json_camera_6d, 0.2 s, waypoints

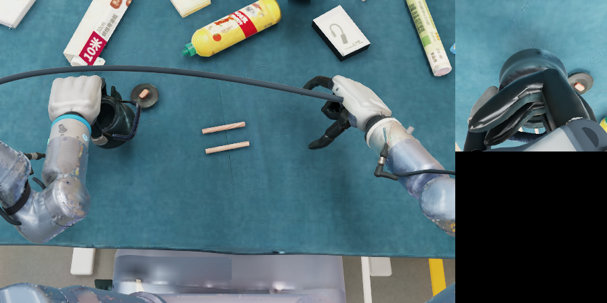R 146 -57 817, -86 26 44, -7 -91 40, 97, tips -29 74 128, -37 159 129, -35 80 77, -48 80 63, -63 76 56. L -234 -61 848, 31 34 89, -6 -93 37, 80, tips 17 84 123, 32 153 133, 34 76 83, 44 79 65, 61 78 58. Camera 854, 0 -40 -92
{"right": {"position": [0.146, -0.057, 0.817], "rotation": [-0.509, -0.313, -0.802, -0.071, -0.913, 0.401], "gripper": 0.097, "thumb": [-0.029, 0.074, 0.128], "index": [-0.037, 0.159, 0.129], "middle": [-0.035, 0.080, 0.077], "ring": [-0.048, 0.080, 0.063], "little": [-0.063, 0.076, 0.056]}, "left": {"position": [-0.234, -0.061, 0.848], "rotation": [-0.950, 0.168, 0.264, -0.059, -0.925, 0.375], "gripper": 0.080, "thumb": [0.017, 0.084, 0.123], "index": [0.032, 0.153, 0.133], "middle": [0.034, 0.076, 0.083], "ring": [0.044, 0.079, 0.065], "little": [0.061, 0.078, 0.058]}}

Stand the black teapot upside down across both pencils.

{"right": {"position": [0.124, -0.069, 0.806], "rotation": [-0.397, -0.347, -0.850, -0.056, -0.915, 0.400], "gripper": 0.102, "thumb": [-0.029, 0.075, 0.128], "index": [-0.038, 0.158, 0.130], "middle": [-0.035, 0.080, 0.077], "ring": [-0.048, 0.080, 0.063], "little": [-0.063, 0.076, 0.056]}, "left": {"position": [-0.191, -0.072, 0.826], "rotation": [-0.764, 0.225, 0.605, -0.010, -0.941, 0.337], "gripper": 0.036, "thumb": [0.017, 0.084, 0.123], "index": [0.032, 0.152, 0.133], "middle": [0.034, 0.076, 0.083], "ring": [0.044, 0.079, 0.065], "little": [0.061, 0.078, 0.058]}}
